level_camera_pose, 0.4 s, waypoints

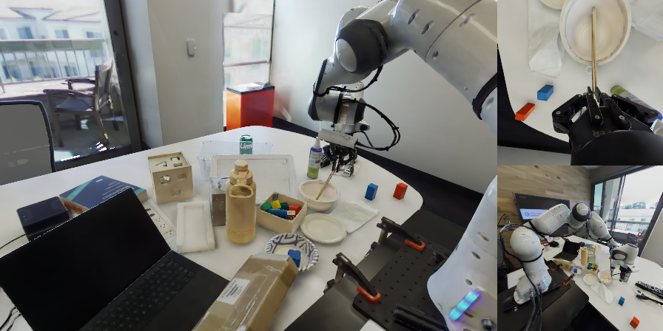R 367 533 986, 0 100 0, -79 0 61, 14. Camera 632, 1 47 88, 100 -3 0
R592633496500600500421500561014

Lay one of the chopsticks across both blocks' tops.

R592633496500600500421500561000
